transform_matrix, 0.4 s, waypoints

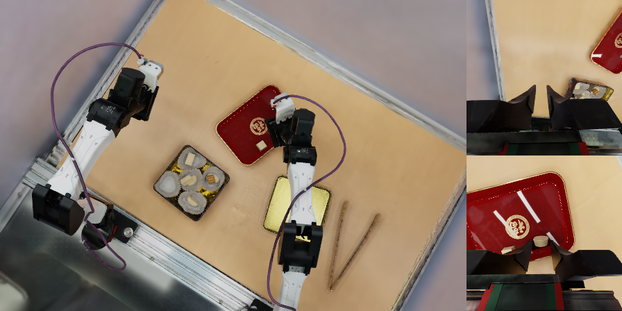R 513 -7 25, 38 56 -74, 83 -55 1, 44. L 337 348 170, 49 6 -87, 13 -99 0, 27. Camera 183 -42 1485, 12 8 -99, 52 -85 0
right matrix: 0.408 0.833 0.375 0.513 0.620 -0.554 0.555 -0.007 0.670 0.006 -0.742 0.025; gripper: 0.044
left matrix: 0.861 0.127 0.493 0.337 0.112 -0.992 0.060 0.348 0.496 0.004 -0.868 0.170; gripper: 0.027

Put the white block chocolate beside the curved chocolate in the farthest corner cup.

right matrix: 0.404 0.835 0.374 0.511 0.621 -0.551 0.558 -0.007 0.671 0.007 -0.741 0.027
left matrix: 0.861 0.126 0.492 0.337 0.111 -0.992 0.060 0.348 0.496 0.003 -0.868 0.170
